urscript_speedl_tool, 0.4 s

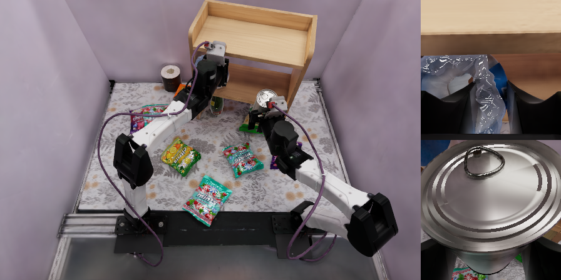R 176 686 529, -17 3 99, 99 0 17, 70. L 30 610 674, 32 11 94, 95 -2 -32, 31. Camera 951, -1 86 51, 100 2 0

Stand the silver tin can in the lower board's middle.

speedl(in_tool([0.010, -0.021, 0.022, 0.00, -0.01, 0.00]), a=5) # right
rq_move(170) # right
speedl(in_tool([-0.007, -0.001, 0.009, 0.00, -0.01, 0.00]), a=5) # left
rq_move(255) # left
